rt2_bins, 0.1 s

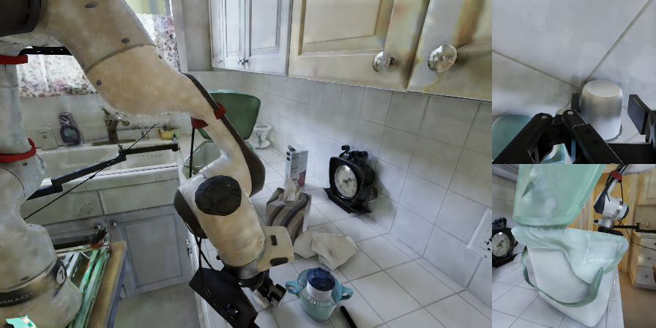R 487 -142 25, 30 17 -94, -50 87 0, 52. Camera 333 -498 520, 28 88 -40, 95 -30 0

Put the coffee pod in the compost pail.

0 128 128 127 128 128 128 222
